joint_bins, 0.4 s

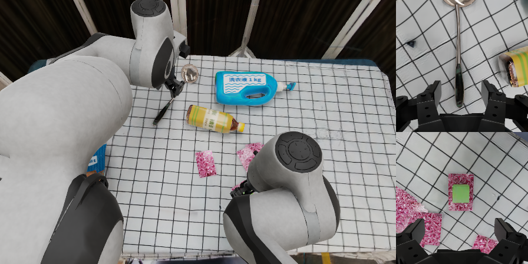R joints 15 -16 2 -162 1 146 117, 347 -143 145, 0 0 -100, -57 82 0, 85. L joints -19 30 9 -103 -6 133 -23, 639 124 121, -1 0 -100, -48 -88 0, 50. Camera 231 5 841, 35 1 -94, 6 -100 1

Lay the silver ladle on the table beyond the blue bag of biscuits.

128 128 128 128 128 128 128 255 129 133 127 131 127 131 129 149
